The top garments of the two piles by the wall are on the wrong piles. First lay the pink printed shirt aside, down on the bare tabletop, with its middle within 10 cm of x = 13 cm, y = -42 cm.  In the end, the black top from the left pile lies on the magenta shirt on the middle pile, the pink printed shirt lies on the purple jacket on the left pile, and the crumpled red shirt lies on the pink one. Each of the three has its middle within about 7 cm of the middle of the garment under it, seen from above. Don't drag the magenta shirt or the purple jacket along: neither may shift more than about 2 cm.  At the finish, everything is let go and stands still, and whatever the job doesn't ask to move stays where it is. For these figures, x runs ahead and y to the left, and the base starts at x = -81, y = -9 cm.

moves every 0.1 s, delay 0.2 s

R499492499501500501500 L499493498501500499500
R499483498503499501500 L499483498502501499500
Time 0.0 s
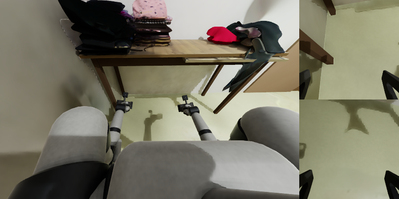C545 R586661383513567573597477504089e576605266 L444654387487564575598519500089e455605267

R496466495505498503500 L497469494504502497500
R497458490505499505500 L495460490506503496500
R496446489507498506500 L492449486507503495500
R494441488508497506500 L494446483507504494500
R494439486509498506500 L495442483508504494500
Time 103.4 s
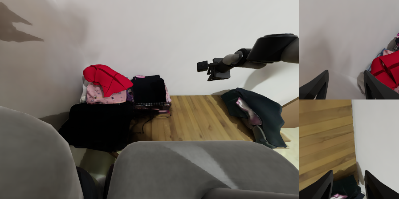C546 R583567358506585553509447584039e609505251 L411488341528534590560566456044e424498215

done
